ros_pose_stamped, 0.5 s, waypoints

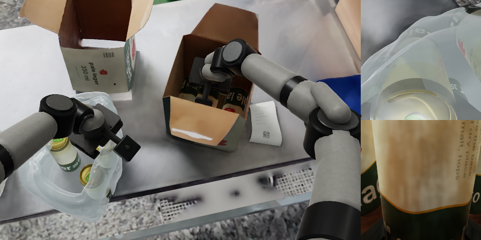R 563 -169 93, 23 -11 -97, 47 88 1, 56. L 429 129 152, -1 -2 -100, -68 74 0, 56. Camera -8 40 1100, 43 -10 -90, -22 -98 0
right_pose: {position: {x: 0.5635, y: -0.1693, z: 0.0931}, orientation: {x: 0.241, y: 0.962, z: -0.027, w: 0.124}}
right_gripper: {position: 0.0562}
left_pose: {position: {x: 0.4285, y: 0.1294, z: 0.1518}, orientation: {x: 0.364, y: -0.931, z: 0.006, w: 0.008}}
left_gripper: {position: 0.0560}

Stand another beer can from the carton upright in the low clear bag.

right_pose: {position: {x: 0.5663, y: -0.1756, z: 0.1589}, orientation: {x: 0.240, y: 0.963, z: -0.031, w: 0.123}}
right_gripper: {position: 0.0421}
left_pose: {position: {x: 0.4266, y: 0.1338, z: 0.1452}, orientation: {x: 0.363, y: -0.932, z: -0.003, w: 0.008}}
left_gripper: {position: 0.0710}
